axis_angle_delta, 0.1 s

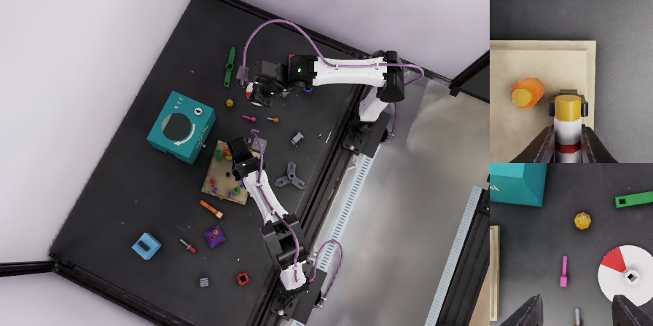R 372 -180 199, 48 6 -87, 14 -99 0, 39. L 292 2 47, 4 -30 -95, -99 -14 0, 14. Camera 192 275 1369, 9 -20 -98, -90 -43 0

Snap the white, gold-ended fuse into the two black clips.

right position: 0.0 0.0 0.0; gripper: 4.0
left position: -1.3 1.5 -2.6; rotation: 0.79 0.62 0.05 5.4; gripper: 0.0
